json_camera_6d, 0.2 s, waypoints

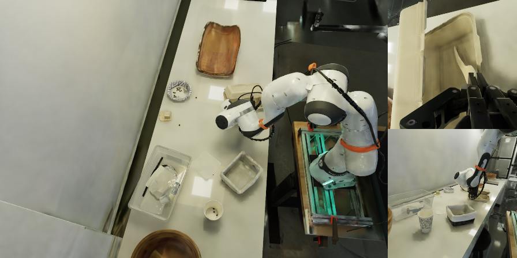R 297 -116 1445, 50 -25 83, 3 96 27, 6. Camera 1303, 0 -46 -89
{"arm": {"position": [0.297, -0.116, 1.445], "rotation": [0.868, 0.111, -0.484, 0.030, 0.961, 0.274], "gripper": 0.006}}

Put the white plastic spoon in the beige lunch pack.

{"arm": {"position": [0.304, -0.136, 1.472], "rotation": [0.845, 0.229, -0.484, 0.029, 0.883, 0.469], "gripper": 0.000}}
